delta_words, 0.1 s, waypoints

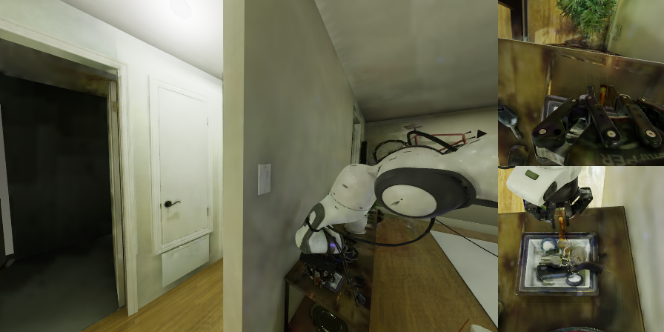R 344 610 649, 3 100 -1, -82 4 58, 27. Camera 643, 0 6 100, 100 -1 0

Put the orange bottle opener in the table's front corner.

R left 4 down 3 away 2 tipaway 1 tipleft 2 close 27
